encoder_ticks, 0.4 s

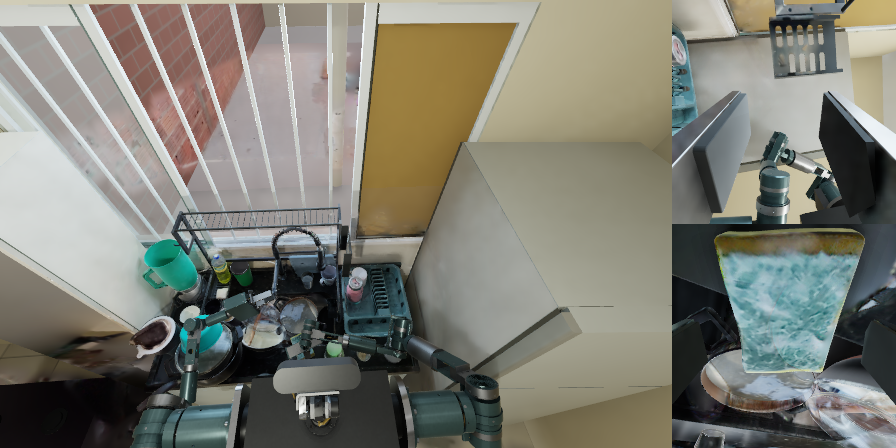R joints -52 108 14 -65 20 82 -127, 328 95 216, 25 11 -96, -39 92 0, 80. L joints -85 -85 87 -115 -98 71 -14, 441 209 509, 31 -94 15, -11 12 99, 35. Camera -73 -21 1544, 65 -4 -76, -6 -100 1
1462,3278,2206,1310,2281,2985,606,80,1085,1076,3039,745,936,2857,1891,35

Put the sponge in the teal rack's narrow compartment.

1460,3281,2206,1325,2277,2974,602,80,1085,1076,3039,745,936,2857,1891,35
